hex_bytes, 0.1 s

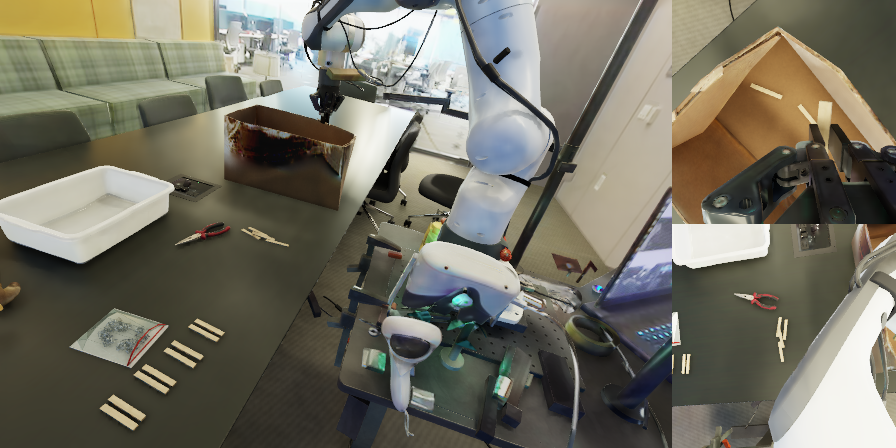R 7 277 1174, 3 100 0, -82 3 -57, 10. Camera 599, 8 51 86, 99 -16 0

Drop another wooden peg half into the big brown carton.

7D87D78038038037EEFEE
